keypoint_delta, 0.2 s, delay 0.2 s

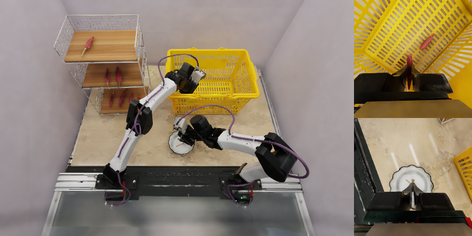R 30 894 367, -73 64 25, 35 2 94, 5. L 82 869 631, 46 81 36, 66 -4 -75, 12. Camera 957, 1 88 48, 100 -1 0

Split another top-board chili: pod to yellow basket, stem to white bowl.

R501524497504500515502499506 L500516497472516500476513492
